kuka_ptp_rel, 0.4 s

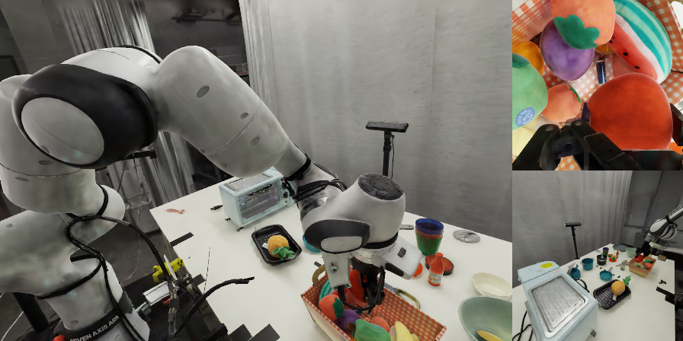R joints -61 37 29 -115 2 150 -1, 542 -294 128, 20 23 -95, 58 75 30, 70. Camera 121 -551 636, 51 80 -33, 80 -58 -16

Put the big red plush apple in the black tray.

PTP_REL {A1 5.06, A2 -6.85, A3 0.65, A4 -5.45, A5 1.71, A6 2.32, A7 14.28}
GRIP(30.3)
